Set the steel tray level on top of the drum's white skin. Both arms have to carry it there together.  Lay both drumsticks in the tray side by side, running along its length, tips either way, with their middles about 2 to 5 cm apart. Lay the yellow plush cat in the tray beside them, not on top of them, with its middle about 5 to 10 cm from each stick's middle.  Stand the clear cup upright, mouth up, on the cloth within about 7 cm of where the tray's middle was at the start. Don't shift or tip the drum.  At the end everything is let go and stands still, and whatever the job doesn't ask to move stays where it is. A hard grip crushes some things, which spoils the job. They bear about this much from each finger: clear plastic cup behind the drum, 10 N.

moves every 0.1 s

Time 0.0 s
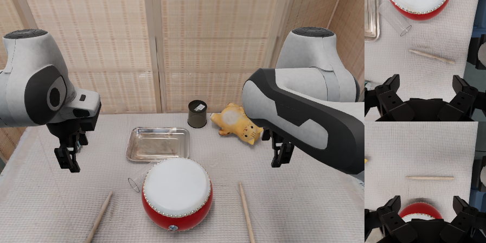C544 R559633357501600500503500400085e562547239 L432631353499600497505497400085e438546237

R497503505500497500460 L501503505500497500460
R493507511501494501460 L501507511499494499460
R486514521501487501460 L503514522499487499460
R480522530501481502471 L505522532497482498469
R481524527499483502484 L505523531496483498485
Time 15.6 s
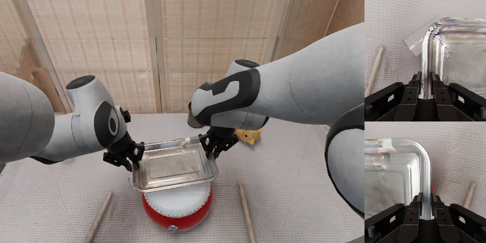C544 R524663379480598493596521516014e558539284 L461663367521598501596479516014e438538268

R504500479503497501490 L511498474503496501490
R503500481503497500490 L511499476503497500490
R503501484503497500490 L510500479503497500490
R502500487503497501490 L509499483503497500490
R500500491503498501490 L508498488503497501490
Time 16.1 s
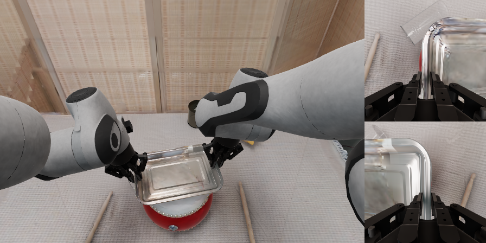C544 R526665371480598493596521518014e559538277 L464665359521598501596479518014e438539260

R499501495503498501490 L507499492503498501490
R499502497503498501490 L506501495503498501490
R498504498503498501490 L506503496502498500490
R498505499502498501490 L505504497502498500490
R498505499502498501490 L505504497502498500490
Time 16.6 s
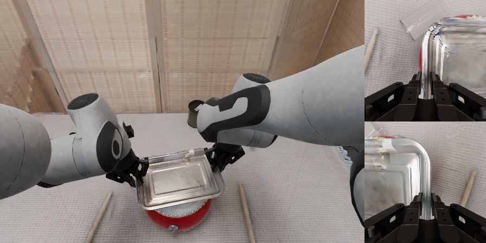C544 R527667369480598493596521519014e559538276 L465666356521598502596479519014e438539258

R497503501503498500490 L504502499502498500490
R497502502503498501490 L504500501502498500490
R496500504 L503499502
R496499504 L503498503
R496499504 L504498503
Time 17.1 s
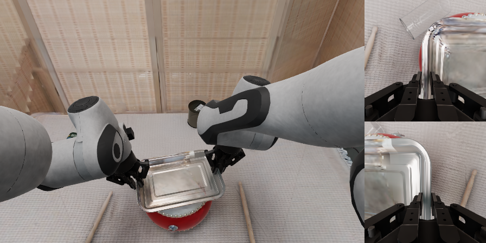C544 R527667368480598494596521519014e559538276 L465667355521598502596479519014e438539258

R496499504 L504498503
R496499503 L504498502
R496499502 L503498501
R496499500 L503498500
R496499500 L503498500
R496499500 L503498500
R496503499 L503502500
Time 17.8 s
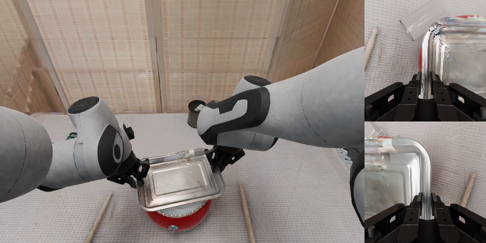C544 R527667369480598496596521520014e559538276 L465667356521598504596479519014e438539258

R496507499 L503505500
R496509499 L503507500
R496510499 L503508501
R496508500 L503507502
R496507501 L503505503
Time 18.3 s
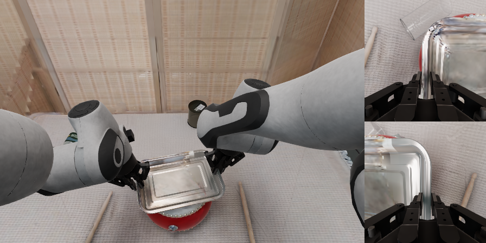C544 R527669369479598497596521521014e559538276 L465669355521598505596479520014e438539258

R496506502 L503504504
R496506502 L503504504
R496506502498500500520 L503504504500500500520
R496506502498500500520 L503504504500500500520
R496506502498500500520 L503503504499500500520
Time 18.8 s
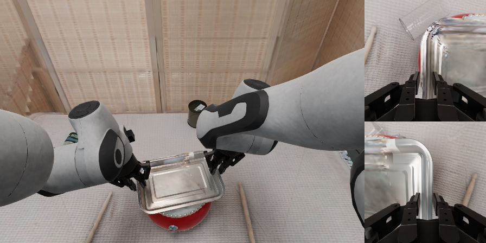C544 R526669368479598497595521522029e559538276 L466669355521598505596479520028e438539258

R498505502498500500510 L501504504499500500512
R502505504 L498504505
R505504505 L497504505
R506495505 L495495504
R507485505 L494486504
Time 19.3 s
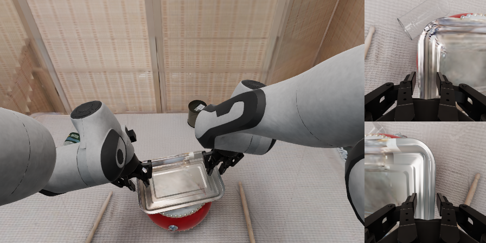C544 R526670369479598496595522521034e559538278 L466669356521598505596478520034e438539259

R517484497497503497500 L484482500497504502500
R527485488494504495500 L473481495495507504500
R536497479492505492500 L464491491493513507500
R542507474492505490500 L459500489493517509500
R535508476494504491500 L466502489494515507500
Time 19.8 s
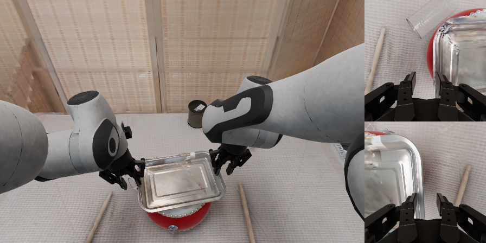C544 R533670367482598490597519515034e559538278 L459667355516599496598484512034e438539260

R533513474494504491500 L464510488494515507500
R534518472493504490500 L460517488493515507500
R535520472492504490500 L457521488492515507500
R536522473492503490500 L454526486492515506500
R534522475492503490500 L453528486492514506500
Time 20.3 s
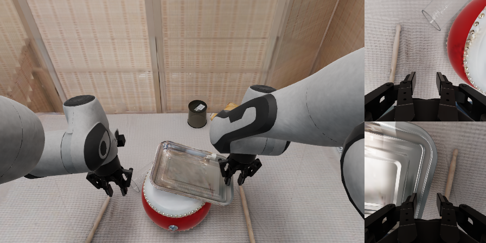C544 R542676361489598484599512508034e559538280 L448673351508599487600492499034e438539264

R532521478492503491500 L454526486492513506500
R525515483494502493500 L465519489495511504500
R522512485495502493500 L469516491495511504500
R521509487496502493500 L472514492496511504500
R520508488497501493500 L473512493496510504500
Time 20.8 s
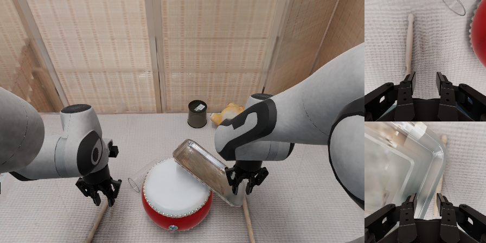C544 R547682357494597477600507504034e559539284 L438680347502598480599496489034e438538272

R519507488498501494500 L475511494497510504500
R518506489498501495500 L477509495497509503500
R517505490498501495500 L480507496497508503500
R516504490498500495500 L481506497498507502500
R516504491498500495500 L481505498498507502500
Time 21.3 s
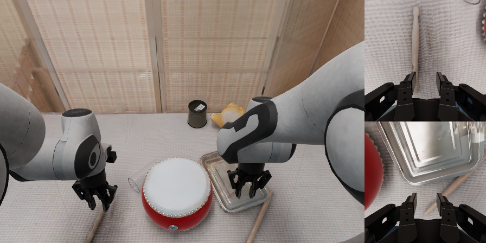C544 R550684355496597475600505503034e560539286 L434683345498597477599498484034e438538276

R516505491498500495500 L481505498498507502500
R517505490498501495500 L481505498498507502500
R515504491499500495500 L483504499498506502500
R514502492500500495500 L485502499498505502500
R512500494500500496500 L487501500499505501500
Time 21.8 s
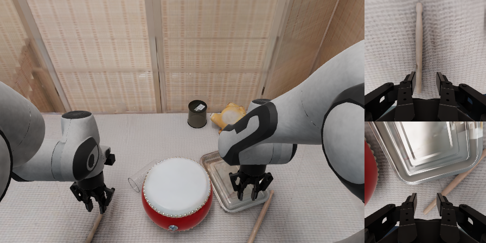C544 R552685354497596473600504502034e560539288 L431685344496597475598499481034e437538278

R511499494500500496500 L488500500499504501500
R511499495500499496500 L489499500499504501500
R511499495500499496500 L489499500499504501500
R509499495500500497500 L490499500499503501500
R506499496 L494500499
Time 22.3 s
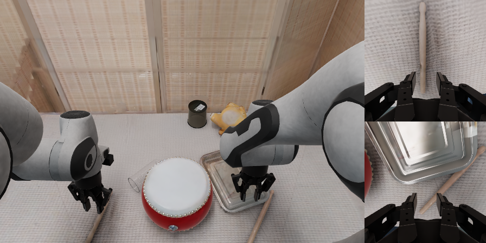C544 R554686353499596473600501502034e560539288 L429685345495597475598500478034e437538278

R502498497 L497500499
R500497498
R499497499
R499497500
R500497500
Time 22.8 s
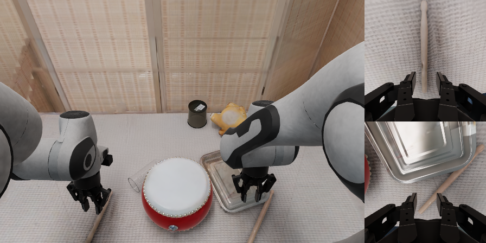C544 R554686353500596473600500502034e560539287 L428685344494596474597500477034e437539278

R500497500
R500498499
hold
hold
hold
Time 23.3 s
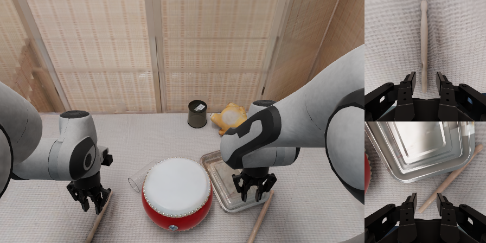C544 R555685353500597474600500502034e560539286 L428685344494596474597500477034e437539278

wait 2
R500501501500501500500 L508495504501502499500
R500501501501503500500 L515491509501504499500
R500501501501506500500 L526484515501506498500
R501501501502508500500 L534479520501508497500
R500501501502509500500 L538477521501508496500
R500500501503510500500 L540475522501508495500
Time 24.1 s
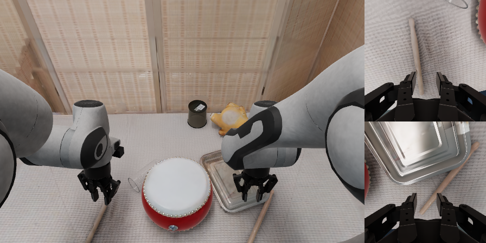C544 R555686353500597475600499494034e560539286 L436680351492597475595499468034e438539278

R499500501503512500500 L540474522500508494500
R499499501503513500500 L540474522500508494500
R498499501502510501500 L531481516500505494500
R497499501503511501500 L531482516500506494500
R497499501503512502500 L533482517500506494500
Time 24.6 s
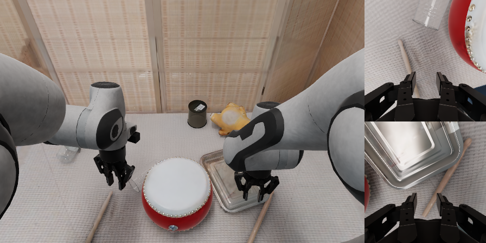C544 R556686354499598478598496482034e560539285 L448671359493597477591496458034e439539278

R497499501504514502500 L538480520500507494500
R497499501503511502500 L532484516499505495500
R497499501503512502500 L534484517499506495500
R496499501503513502500 L536484518499507494500
R497499501503515501500 L539481521499508494500
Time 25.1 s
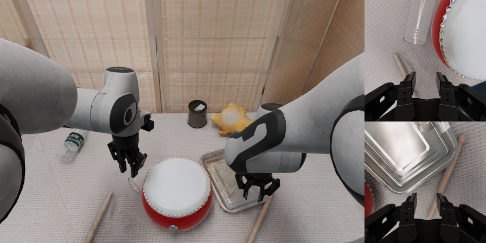C544 R557686354497598482595496468034e560539283 L458665366494597478586494450034e441539280

R497499501503512501500 L532485517499506494500
R497499501503512502500 L534485518499506494500
R496499501503513502500 L536484519499506494500
R497499501504514502500 L541482522499508494500
R497499501503511501500 L534486517498506494500
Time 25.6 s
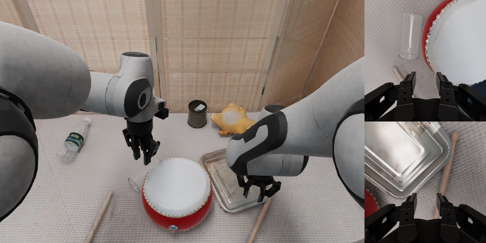C544 R557686355496599485589497455034e560539282 L469658374495598479581492441034e442540285

R497499501503511501500 L537488519498506494500
R497499501503513501500 L539491520498507494500
R497499501504514501500 L543491524499509493500
R497499501503511502500 L536493518499507494500
R497498501503512502500 L538497520499507494500
